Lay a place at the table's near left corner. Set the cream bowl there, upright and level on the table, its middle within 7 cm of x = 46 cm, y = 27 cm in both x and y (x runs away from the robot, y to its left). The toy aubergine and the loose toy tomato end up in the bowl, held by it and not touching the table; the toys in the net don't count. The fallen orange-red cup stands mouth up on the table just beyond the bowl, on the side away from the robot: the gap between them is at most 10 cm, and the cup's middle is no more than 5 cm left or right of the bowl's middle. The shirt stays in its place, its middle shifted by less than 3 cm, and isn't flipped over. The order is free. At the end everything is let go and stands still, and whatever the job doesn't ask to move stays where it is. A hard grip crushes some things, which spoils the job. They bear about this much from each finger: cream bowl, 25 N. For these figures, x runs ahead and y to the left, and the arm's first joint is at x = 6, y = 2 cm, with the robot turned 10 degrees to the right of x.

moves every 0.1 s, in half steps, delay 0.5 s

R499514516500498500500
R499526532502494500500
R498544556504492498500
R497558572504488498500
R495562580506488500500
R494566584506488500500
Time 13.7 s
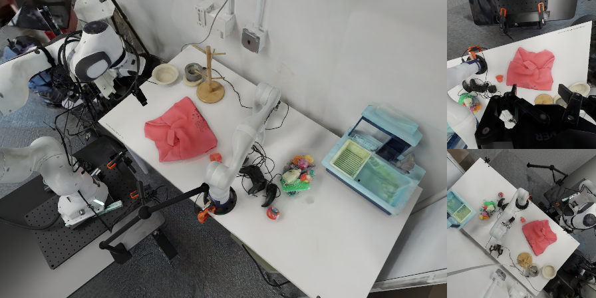C562 R420734429513599501441507580087e327663343

R496564586506490500500
R496566586506490500500
R495548566506492500500
R495548568506492500500
R495548572508492500500
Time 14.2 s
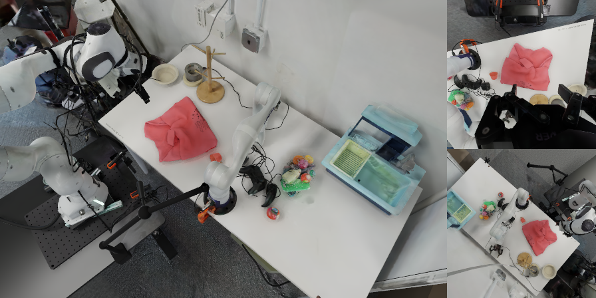C562 R420742438514599503436507576087e331661347

R494554582508490500500
R495544566506494502500
R497548570506494502500
R499548576508492500500
R498552586508490500500
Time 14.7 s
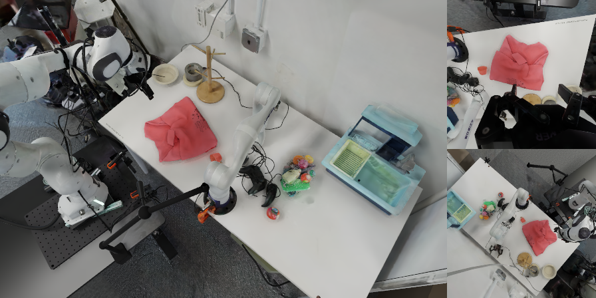C562 R419754451515599506430506571087e339659355

R497542570506492500500
R499544574506492500500
R503546578506492500500
R502552586506490498500
R503542570504492498500
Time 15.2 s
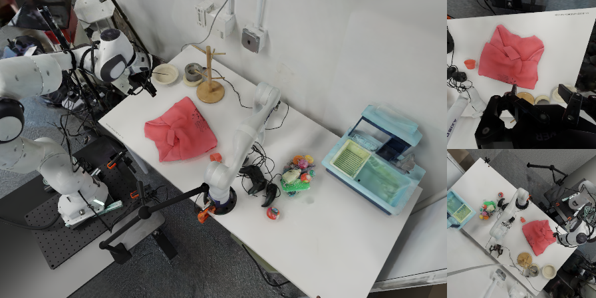C562 R418762461515599509426505567087e346658362

R505546572504490498479
R507548576504490496479
R506552584504488496482
R505542570504492496492
R505546574504492498500
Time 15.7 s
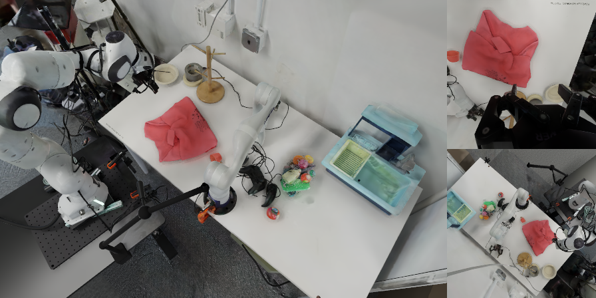C562 R417772473513598513422502563087e353659371

R507548578504492498500
R506554586506490496500
R505544572504492496500
R503548576504492498500
R505548580506490498500
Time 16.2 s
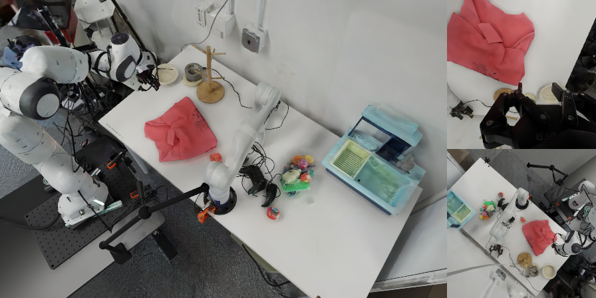C562 R416781484513598516418501557066e361662381

R504552590506488496500
R507542574506492496500
R507546576506492496500
R509546580506492496500
R508550588506490496500
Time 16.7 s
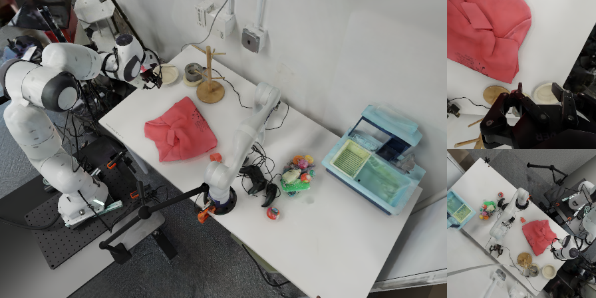C562 R416791496512598518414501551066e370667391

R509540574504492496500
R511542579506492496500
R512544585506490496500
R514546593506490496500
R513538577506490496500
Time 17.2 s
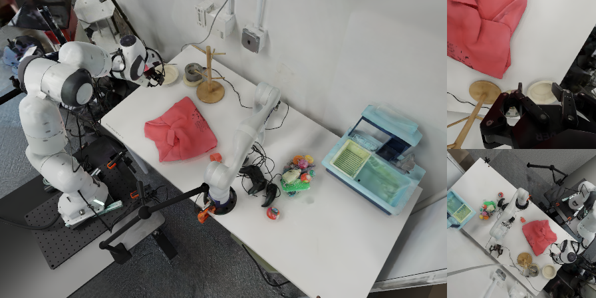C562 R415800508511597522411500545066e376674401

R515536581506490494500
R515532579506488494500
R515528579504488494500
R515524575504488494500
R515520561502490494500
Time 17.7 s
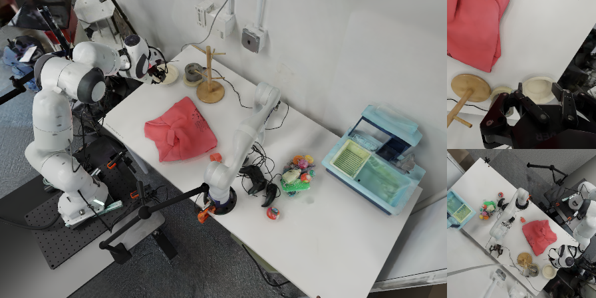C562 R414808520509597524409499541066e380683410

R516516551502492494500
R514512541500492494500
R515508535500492494500
R513506531500494494500
R513506527498494494500
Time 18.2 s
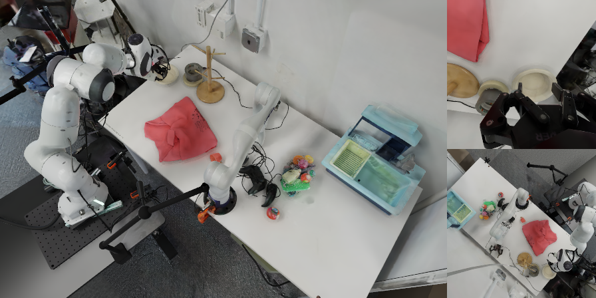C562 R414813531509596527407498537066e383690416

R513506525498494494500
R513506525498494494500
R511504520498494496500
R511502515498494496500
R512500509498496496500
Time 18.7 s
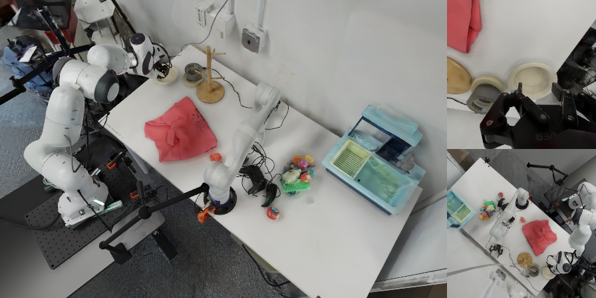C562 R414815537508595529406498534066e384696420

R510498506496496496500
R510496504496496496500
R510496504496496496500
R508496504
R506500502
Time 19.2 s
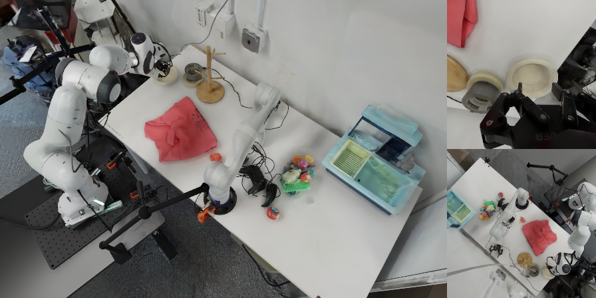C562 R414817540508595530406498533066e384698422

hold
hold
hold
hold
hold
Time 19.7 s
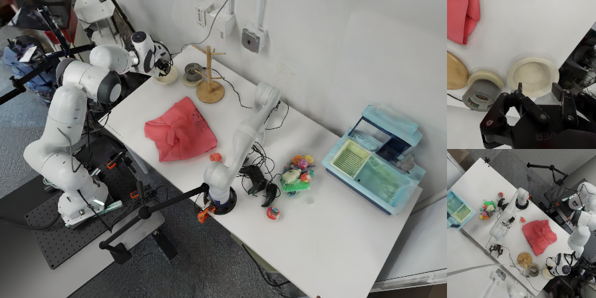C562 R415816540509595529405499532066e384699422

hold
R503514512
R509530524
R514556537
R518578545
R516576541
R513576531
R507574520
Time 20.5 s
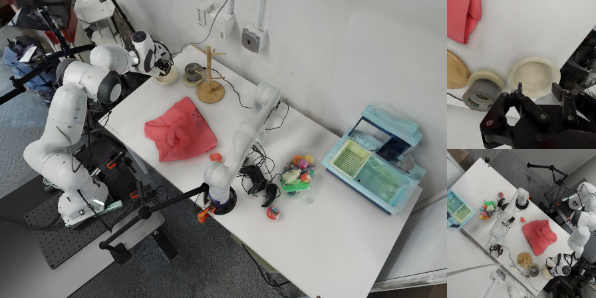C562 R416817541510595528405500531066e384702424

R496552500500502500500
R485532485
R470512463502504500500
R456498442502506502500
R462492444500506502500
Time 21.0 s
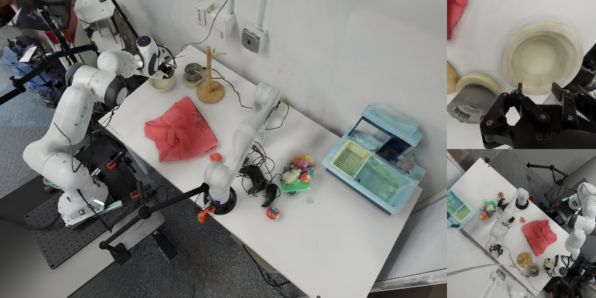C562 R418830545509596527405500531066e385711428

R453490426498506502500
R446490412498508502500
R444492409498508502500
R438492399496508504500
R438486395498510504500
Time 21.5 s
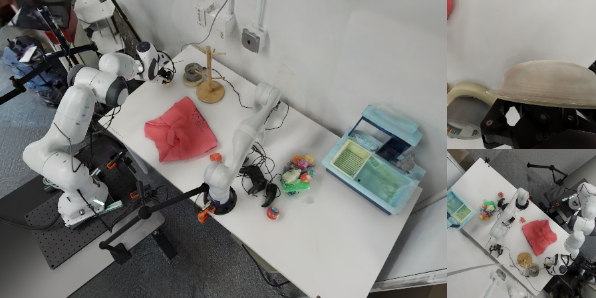C562 R414836542509596526405501531066e384713429

R442480399498510502500
R442478397498510502500
R438478395498508502500
R438478397500508502500
R438478395500508502500
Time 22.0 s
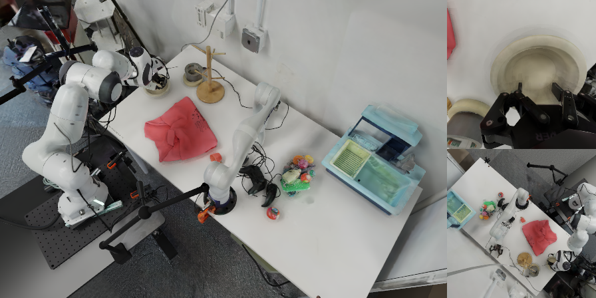C562 R405838530508597523405500532066e381704426

R437480393500510502500
R438480395498510502500
R437480393498510504500
R434480395500510504500
R436482395500508504500
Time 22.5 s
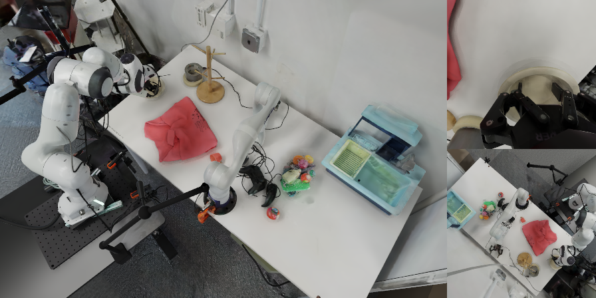C562 R396838516508598520406501534066e376695423

R438482395500508502500
R437484393498510502500
R436484395498510504500
R434482397500510504500
R434482395500508504500
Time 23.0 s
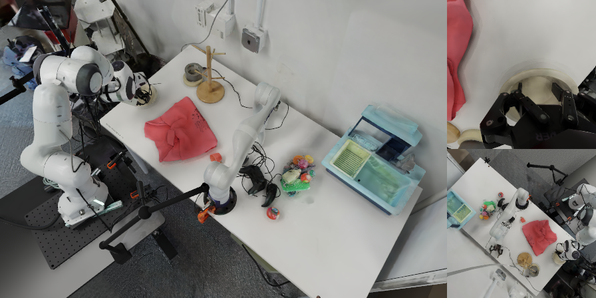C562 R387837502508598517407501536066e371688420

R440484401500508504500
R444484407500508504500
R448486412500510504500
R455480424502508504500
R461476434502508504500
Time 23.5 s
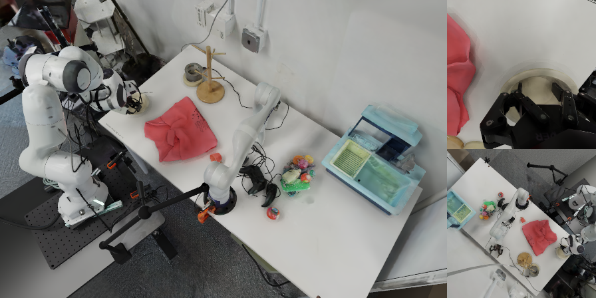C562 R376837487508599514408502538066e364682416

R478446457502508504500
R493418478504506502500
R520388495504506502500
R540370500502506502500
R550376498
